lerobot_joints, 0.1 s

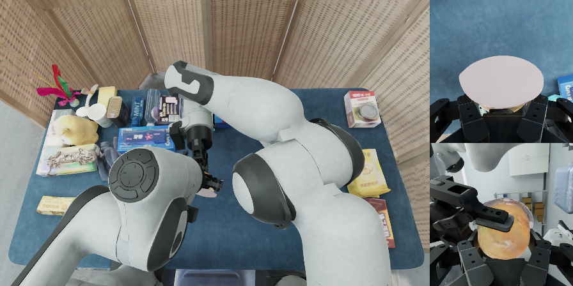R joints 21 50 10 -82 30 39 -102, 293 48 249, -97 -18 15, -13 -10 -99, 63. L joints -7 -49 -31 -168 -36 136 138, 298 48 253, 24 -17 -95, 21 97 -12, 60. Camera 152 -11 852, 39 5 -92, 9 -100 -2
{"right_j1.pos": 21.4, "right_j2.pos": 50.4, "right_j3.pos": 10.0, "right_j4.pos": -81.9, "right_j5.pos": 29.7, "right_j6.pos": 39.0, "right_j7.pos": -101.6, "right_grip.pos": 74, "left_j1.pos": -7.2, "left_j2.pos": -48.9, "left_j3.pos": -30.6, "left_j4.pos": -167.7, "left_j5.pos": -35.5, "left_j6.pos": 136.0, "left_j7.pos": 137.5, "left_grip.pos": 70}

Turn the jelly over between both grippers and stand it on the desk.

{"right_j1.pos": 21.2, "right_j2.pos": 53.5, "right_j3.pos": 10.2, "right_j4.pos": -76.7, "right_j5.pos": 30.7, "right_j6.pos": 36.5, "right_j7.pos": -100.2, "right_grip.pos": 99, "left_j1.pos": -6.6, "left_j2.pos": -49.5, "left_j3.pos": -31.1, "left_j4.pos": -167.8, "left_j5.pos": -35.8, "left_j6.pos": 135.5, "left_j7.pos": 137.3, "left_grip.pos": 59}
